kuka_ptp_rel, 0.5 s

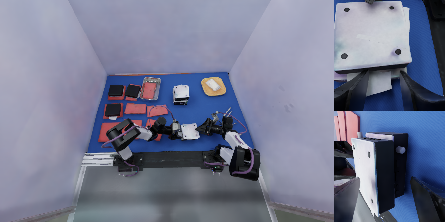R joints -13 59 13 -13 -59 18, 178 -193 60, 45 77 -45, 2 -52 -86, 71. L joints -53 98 28 47 37 11, 153 -60 61, -4 -95 -30, -100 2 6, 44. Camera -140 45 955, 47 -1 -88, -4 -100 0

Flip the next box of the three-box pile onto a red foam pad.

R: PTP_REL {A1 -5.67, A2 -0.41, A3 -0.15, A4 -0.79, A5 -9.43, A6 2.03}
R: GRIP(67.1)
L: PTP_REL {A1 -6.37, A2 1.48, A3 3.79, A4 -2.74, A5 -12.39, A6 0.09}
L: GRIP(43.5)
